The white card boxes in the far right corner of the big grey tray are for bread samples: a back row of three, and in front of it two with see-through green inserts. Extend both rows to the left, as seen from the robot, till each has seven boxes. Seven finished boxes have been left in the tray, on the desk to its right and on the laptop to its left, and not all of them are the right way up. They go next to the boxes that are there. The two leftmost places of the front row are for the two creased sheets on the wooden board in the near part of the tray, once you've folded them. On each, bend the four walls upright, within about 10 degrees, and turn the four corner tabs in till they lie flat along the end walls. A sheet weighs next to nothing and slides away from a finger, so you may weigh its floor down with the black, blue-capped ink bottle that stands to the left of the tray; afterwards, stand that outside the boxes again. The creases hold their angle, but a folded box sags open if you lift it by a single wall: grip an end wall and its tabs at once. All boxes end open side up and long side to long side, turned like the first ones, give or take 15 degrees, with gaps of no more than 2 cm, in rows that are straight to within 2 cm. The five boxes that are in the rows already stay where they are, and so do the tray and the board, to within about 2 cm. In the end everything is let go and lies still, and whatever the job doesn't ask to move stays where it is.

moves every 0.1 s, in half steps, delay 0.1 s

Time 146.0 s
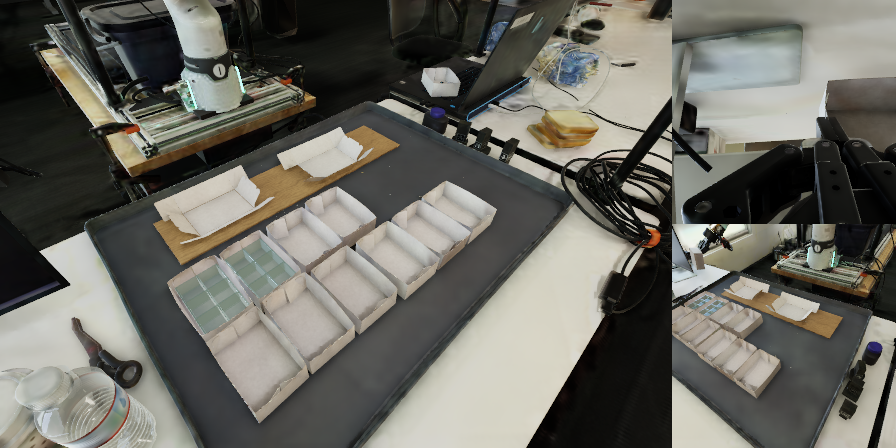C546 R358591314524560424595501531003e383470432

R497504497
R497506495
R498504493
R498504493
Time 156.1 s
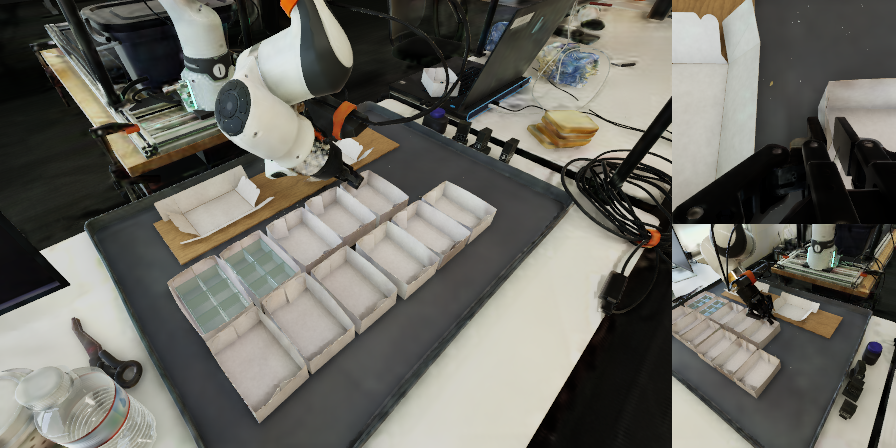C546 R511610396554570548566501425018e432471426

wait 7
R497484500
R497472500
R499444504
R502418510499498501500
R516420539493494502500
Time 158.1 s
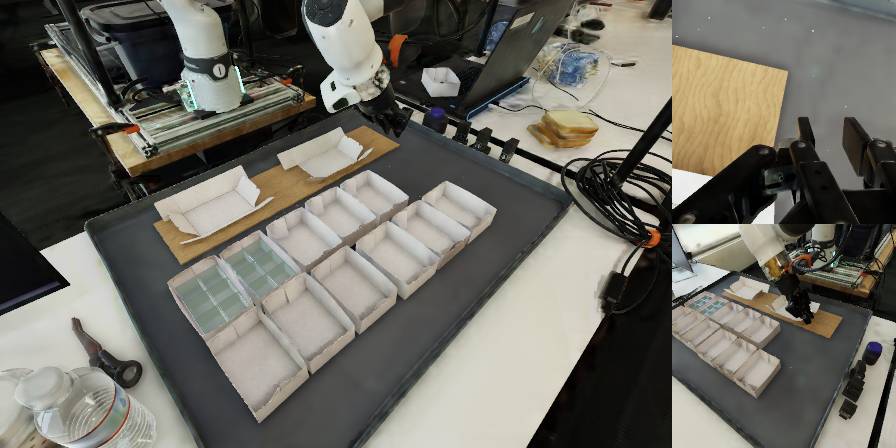C546 R535597427543582539579487440027e442458447

R578476640464472513500
R583476639465472515500
R584478637467472513500
R589478634468472514506
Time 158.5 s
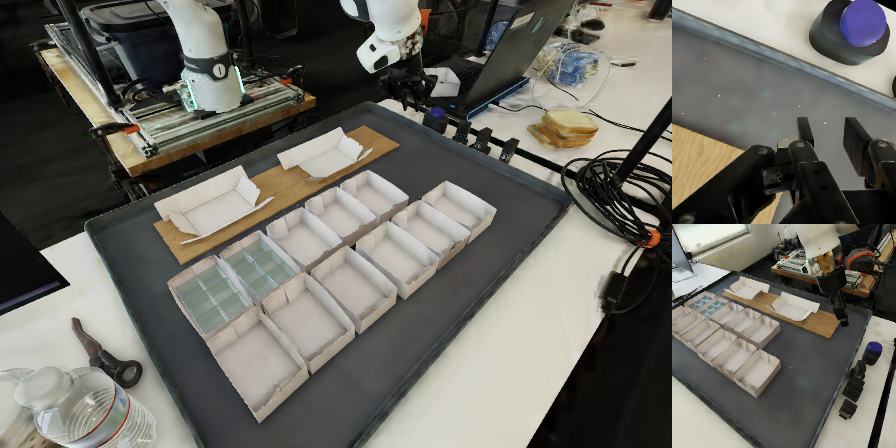C546 R548594451531590530589483457028e449456459

R596478629470472513506
R603480628471472514506
R605486629473472516500
R606492627474472520500
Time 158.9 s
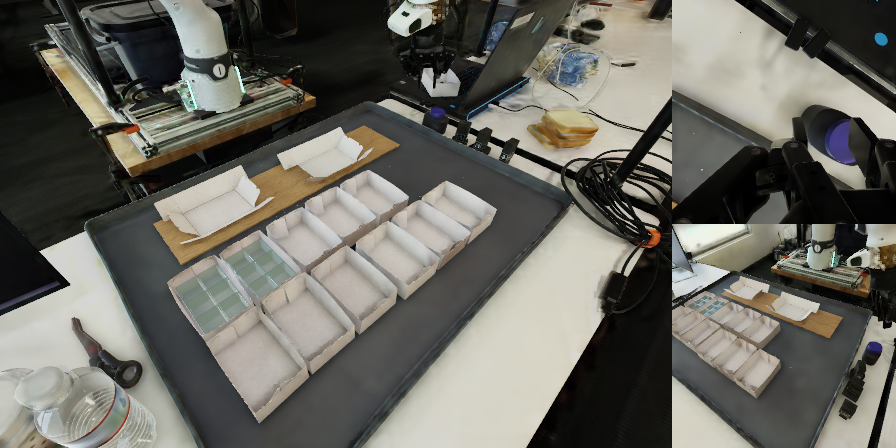C546 R562590475522595520595483475035e456457470

R610498626473472521500
R614502624474470523500
R617504624474470523500
R612506609476474521500
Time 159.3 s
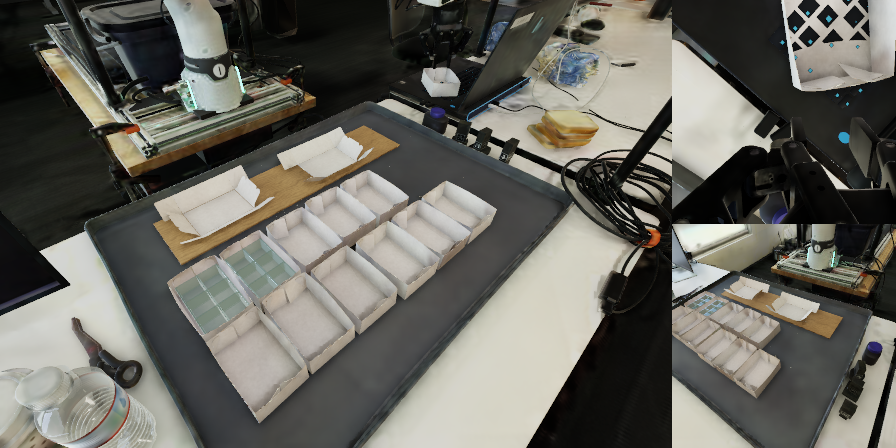C546 R575586498512599511599489494036e466463480

R604510593477478520500
R584514559481484515500
R565516529485490511500
R545516500489498509500
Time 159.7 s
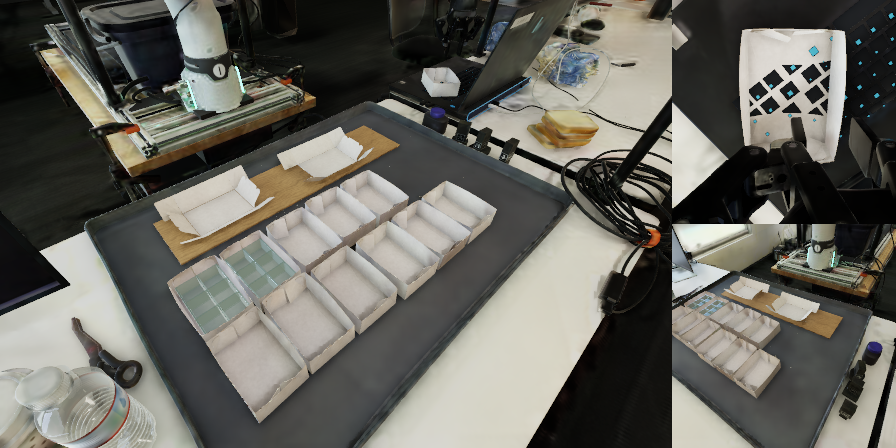C546 R587585516503600504600497508036e477474488

R530512481490502508500
R520508475490502505500
R511506475492502503500
R506506481492502503500
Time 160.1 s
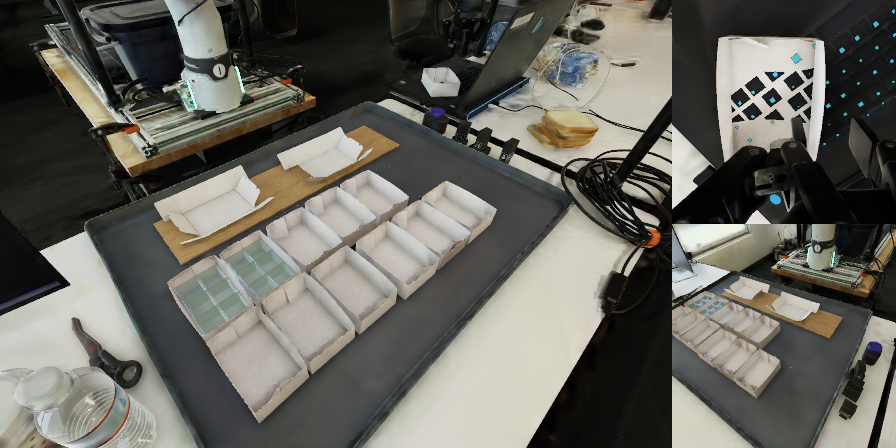C546 R591586517501600503600499509036e481479490

R503506481493500505500
R503506484495502503500
R504506490
R501504496
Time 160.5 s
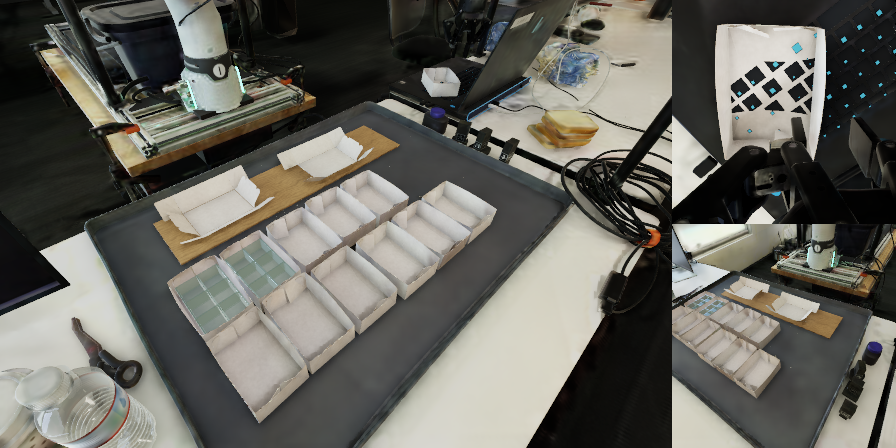C546 R592587515500600501600500509036e481480490

hold
hold
hold
hold
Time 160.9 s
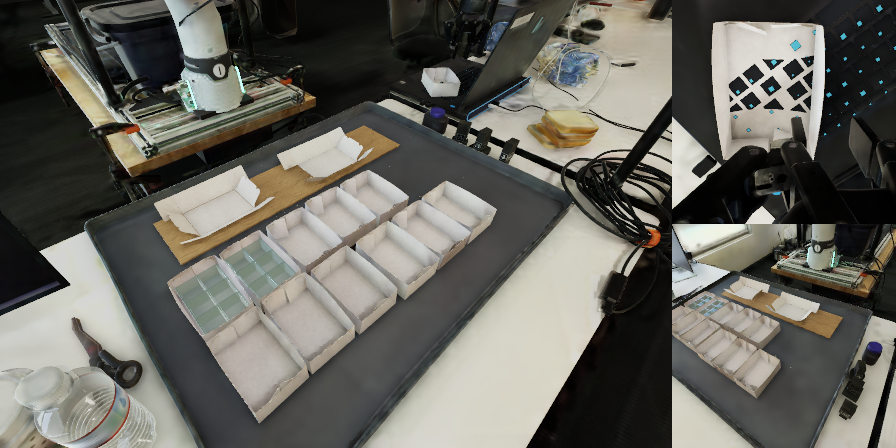C546 R592587515499600500600501508036e482481490

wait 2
R499516501
R499536501
R500564506
R502588507
R508592510
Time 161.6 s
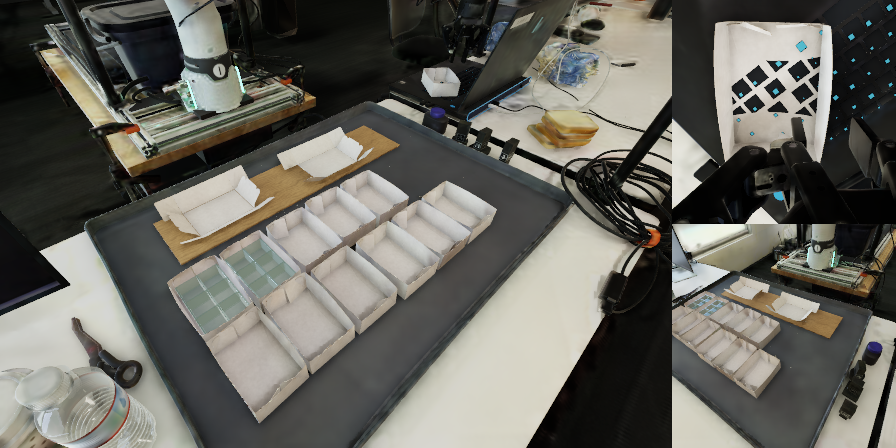C546 R591592515498600499600502508036e483483490

R512586511
R513560509501502493500
R515536508501502493500
R516516506501500493464
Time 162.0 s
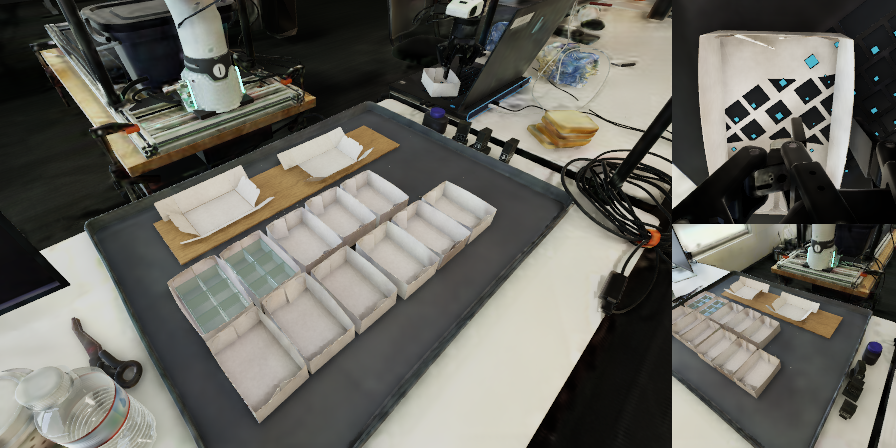C546 R590604515497600499600503508036e485488492

R514504505503500494464
R516502503503500494468
R513502504503500494479
R513504504503500494489
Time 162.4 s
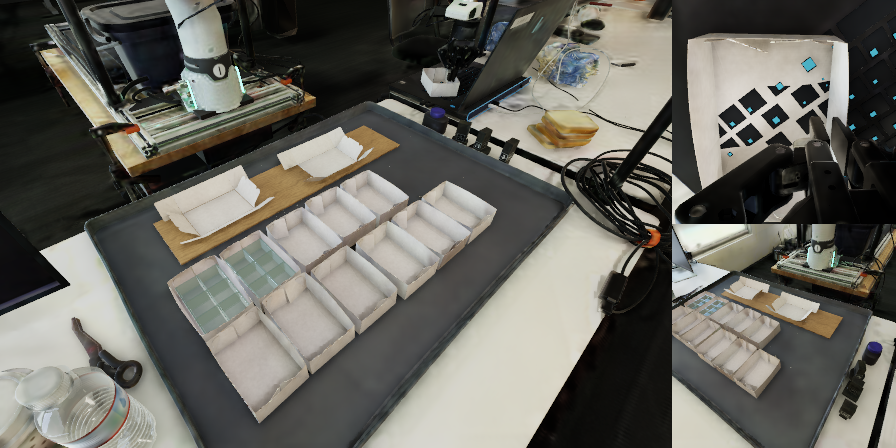C546 R590604516498600499600502508007e486488492

R510504504
R509506502
R506506503
R501506501
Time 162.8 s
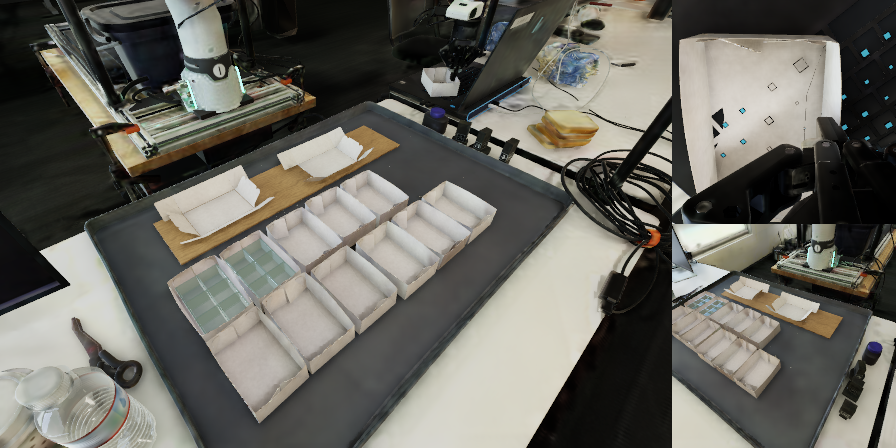C546 R592604516499600499600501508002e486489492

R500506500
R499504501
R497504500
R497490500
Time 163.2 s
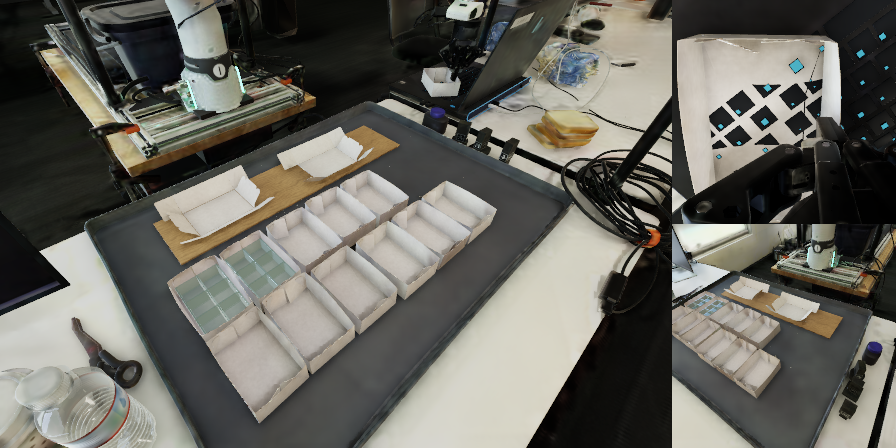C546 R592604516500600500600500508002e486489492

R497476500
R497460500
R494446500
R494446500
R492452500
R487464499
R484472499
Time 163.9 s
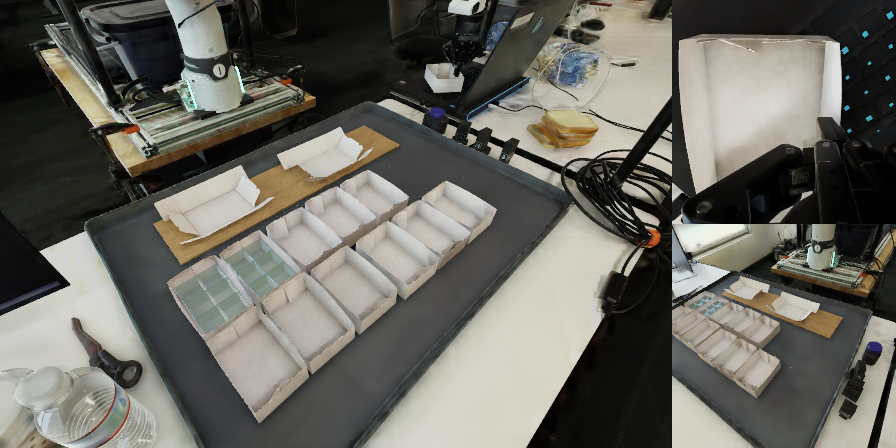C546 R594601516502600500600498508002e485487492

R482476500500500506498
R482478500500500506498
R484482499
R489488501
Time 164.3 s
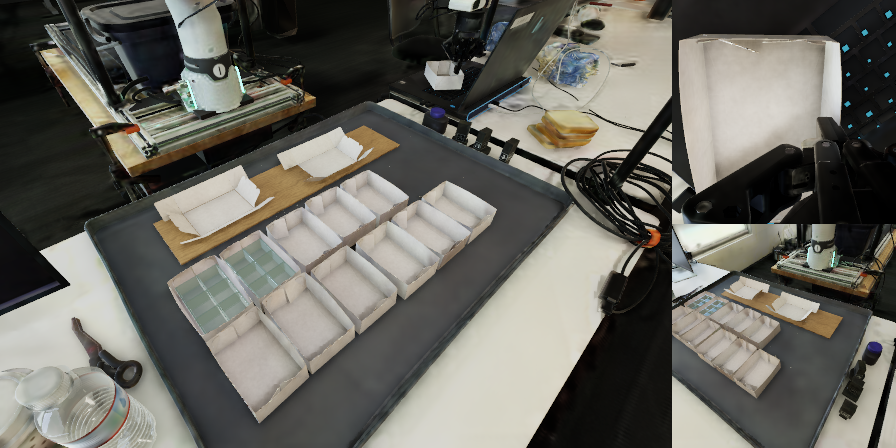C546 R593598516501600500600499507002e485486492

R492496500
R496502502
R499504501
R503504500
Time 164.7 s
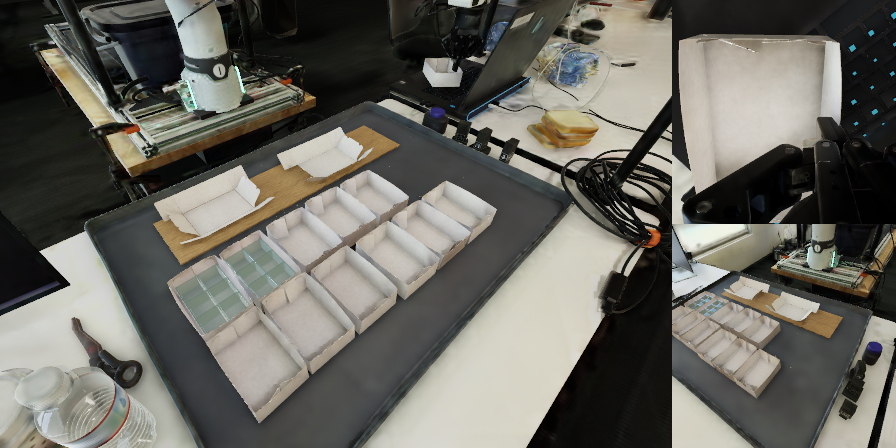C546 R592597516500600500600500507002e484485492

R503502500
R506502500
R506502500
R506502500
R506502500
R506500500
R504500501
R504500501
R504500501
R504500501
R504500501
R504500501
R504500501
R503488500
R500474497
R479460478500496500498
R455448463500494500498
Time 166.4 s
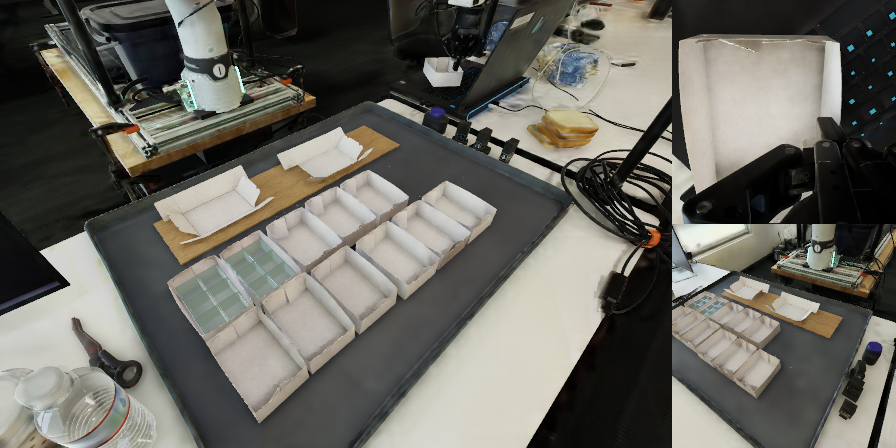C546 R592596516501600500600499508002e483484491

R414458431499490501498
R377470406500486503498
R348484385500482503498
R330492375501480501498
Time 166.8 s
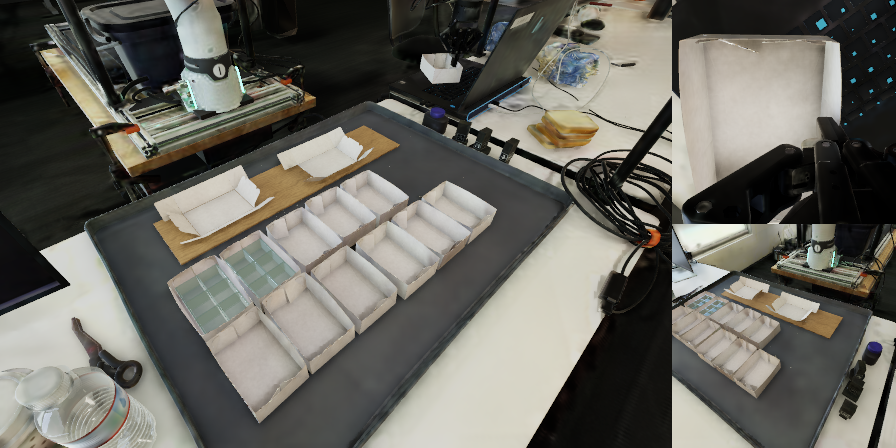C546 R586591507501600500599499513002e478475488

R320494374501480501498
R315492380500478500498
R317488384500478500498
R318488388501478499498
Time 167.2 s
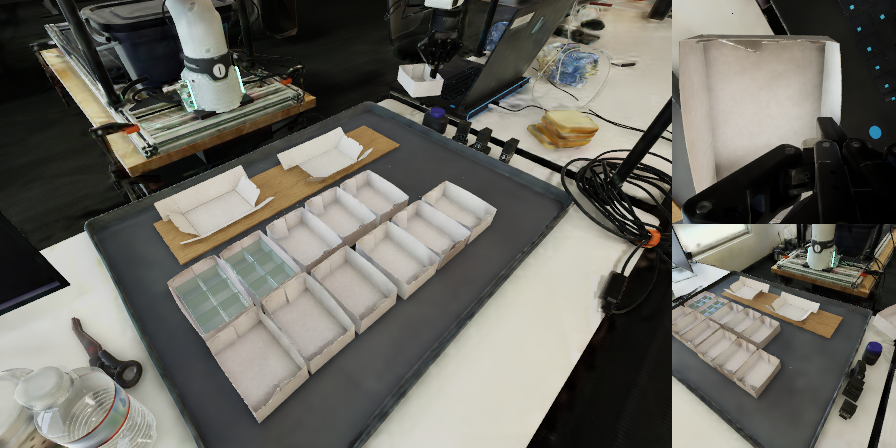C546 R565592487500600500597501523002e465462481

R330486390501478499498
R342488388500478497498
R390488386500476497498
R436488383500476497498
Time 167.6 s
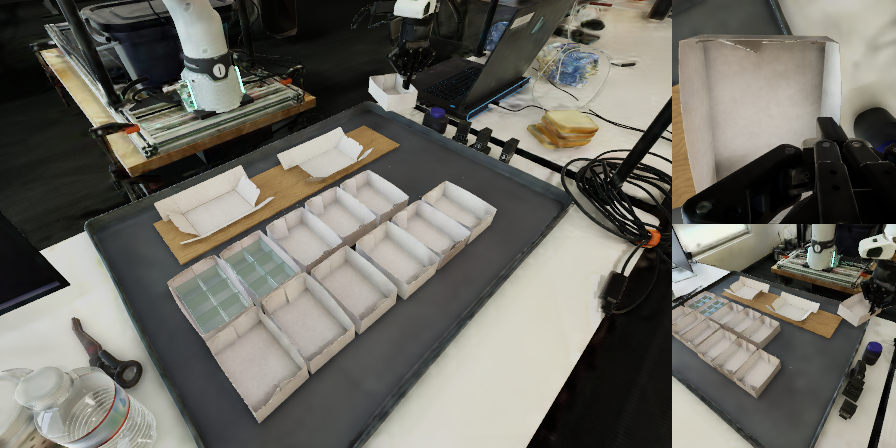C546 R543591468499600500594501533002e452454477

R502490378500476497498
R554494374500476497498
R592500370500476497498
R616510368501476501498
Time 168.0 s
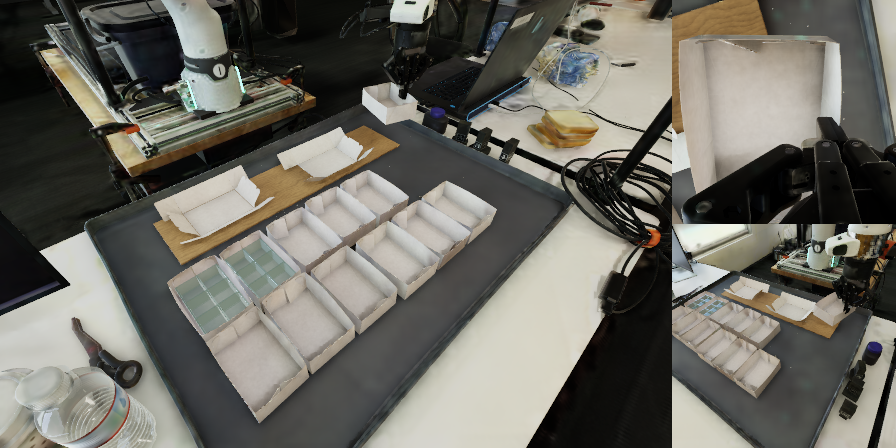C546 R542589448502600499590498543002e449453472

R623518366502478504498
R630522364503478505498
R631524363503478505498
R633524361503476505498
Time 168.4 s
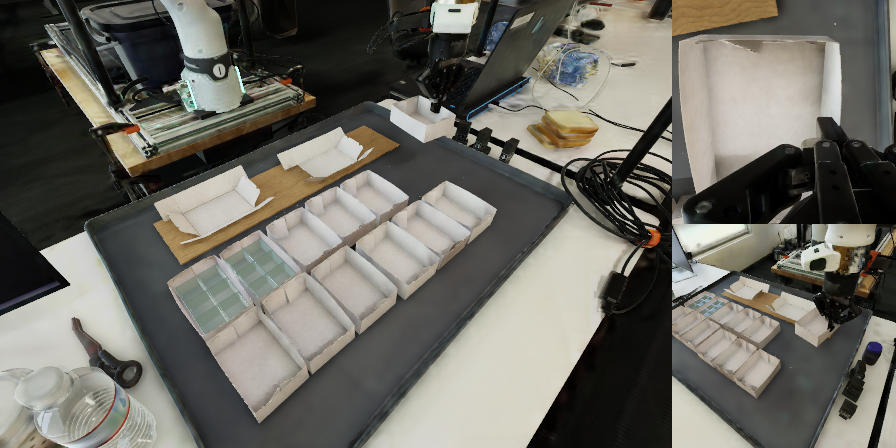C546 R558588427504600499585498552002e460461464

R631522363503478505498
R630522361503478505498
R614526382503482505498
R599528398504484504498
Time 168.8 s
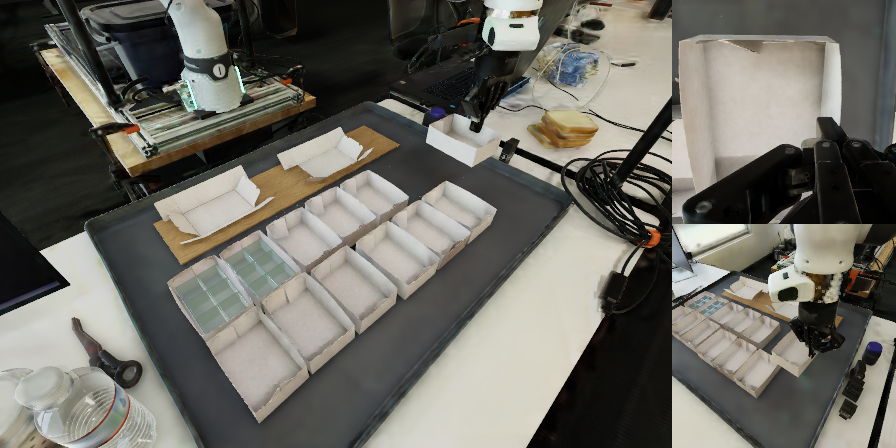C546 R575588407503600499579499561002e471476455

R568552430504490504498
R544570454504494504498
R521588473
R508594483
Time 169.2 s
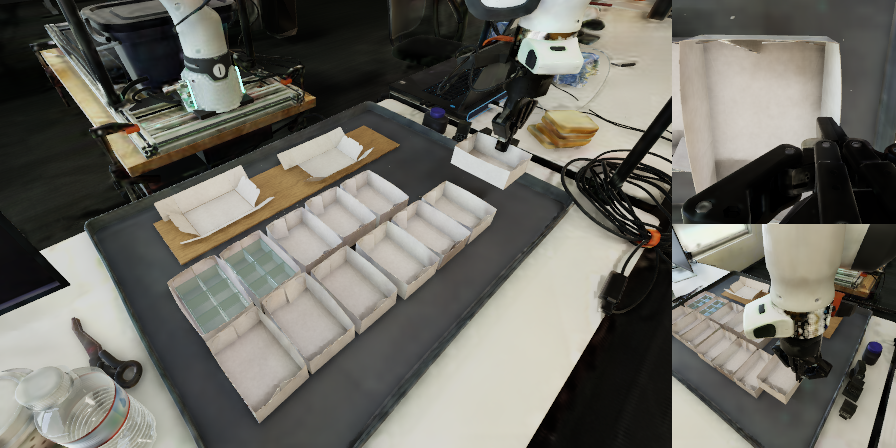C546 R584594397502600499575499566002e479492450

R501592487
R501588484
R503564484
R505544486
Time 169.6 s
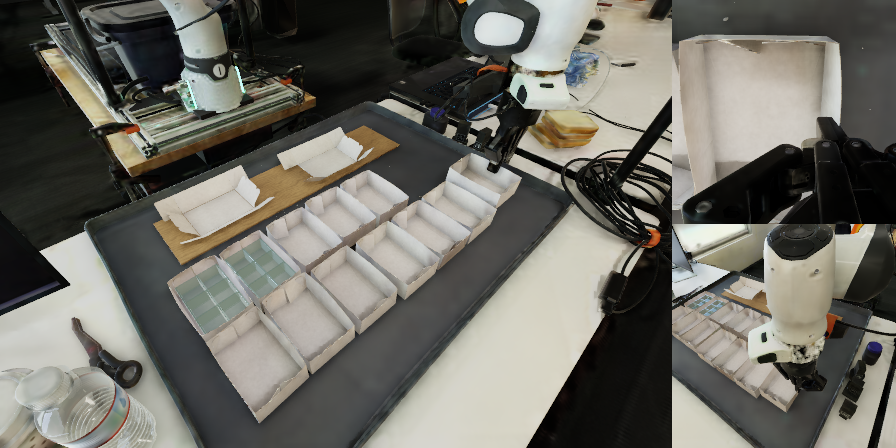C546 R584606397500600501575500566002e482500448

R506524487
R505512488
R504508490
R502508491
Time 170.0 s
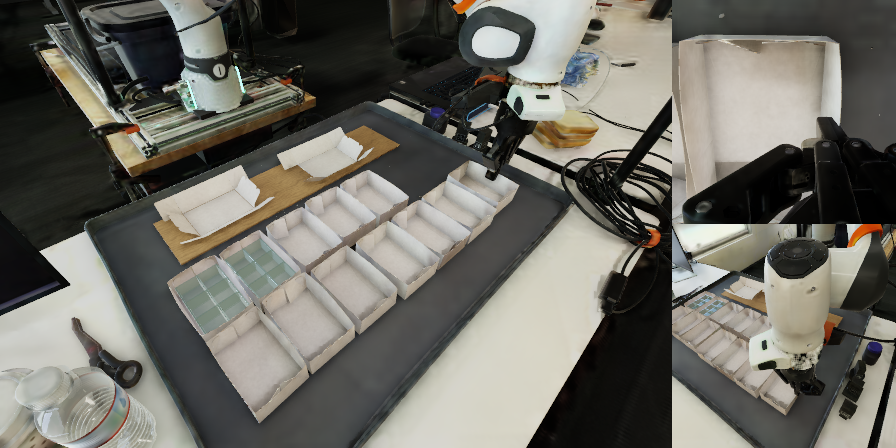C546 R584609396500600501575499566002e482503448

R501510490
R500512492
R500510492
R501508493
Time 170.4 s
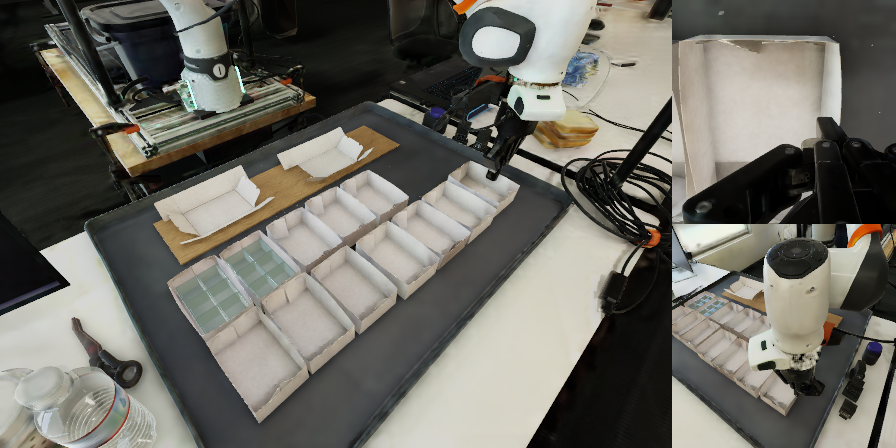C546 R584610396500600501575499566002e483503447

R501504496
hold
hold
R502498504
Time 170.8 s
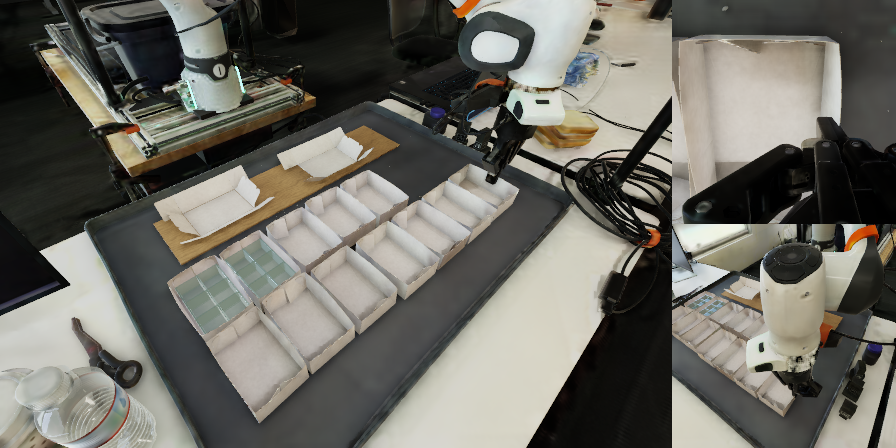C546 R584611395500600500575499566002e483504447

hold
hold
hold
hold
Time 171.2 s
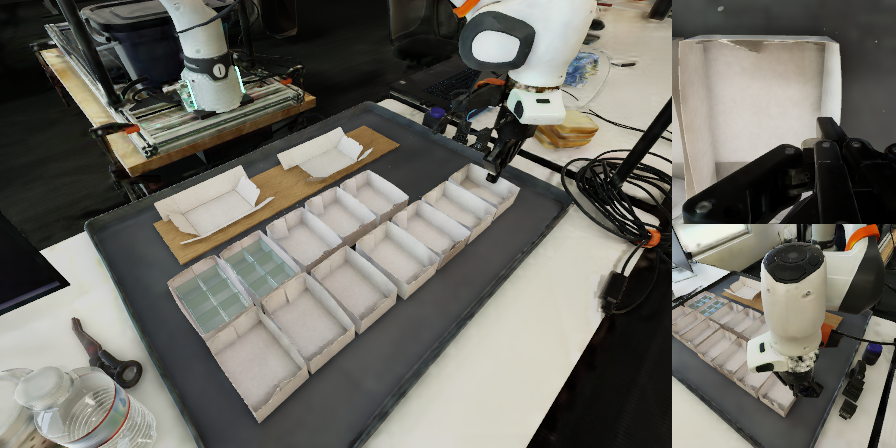C546 R585611395501600501575499566002e483504447

hold
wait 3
R499500499500500500530
R499500499500500500530
R499500499500500500527
